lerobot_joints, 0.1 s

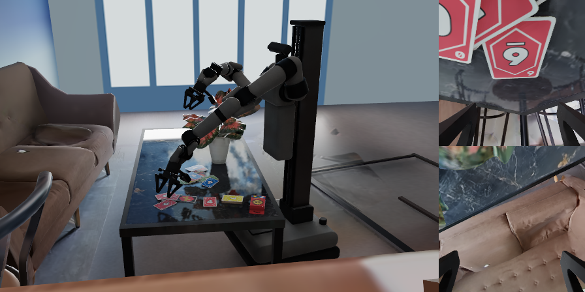R joints 52 111 108 -141 11 1 -78, 398 -159 323, 54 -1 -84, 51 80 32, 89. L joints -69 2 -110 -27 -28 -12 -30, 613 189 59, 47 25 -85, -44 90 2, 68. Camera 924 1693 820, -33 -88 -34, -94 35 0
{"right_j1.pos": 52.4, "right_j2.pos": 111.1, "right_j3.pos": 107.5, "right_j4.pos": -141.3, "right_j5.pos": 11.4, "right_j6.pos": 1.0, "right_j7.pos": -78.3, "right_grip.pos": 99, "left_j1.pos": -69.4, "left_j2.pos": 2.3, "left_j3.pos": -110.5, "left_j4.pos": -27.1, "left_j5.pos": -27.7, "left_j6.pos": -12.2, "left_j7.pos": -29.9, "left_grip.pos": 75}

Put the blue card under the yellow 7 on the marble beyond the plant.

{"right_j1.pos": 52.4, "right_j2.pos": 111.1, "right_j3.pos": 107.5, "right_j4.pos": -141.3, "right_j5.pos": 11.4, "right_j6.pos": 1.0, "right_j7.pos": -78.3, "right_grip.pos": 99, "left_j1.pos": -68.6, "left_j2.pos": 1.7, "left_j3.pos": -110.2, "left_j4.pos": -26.0, "left_j5.pos": -28.3, "left_j6.pos": -12.5, "left_j7.pos": -29.0, "left_grip.pos": 76}
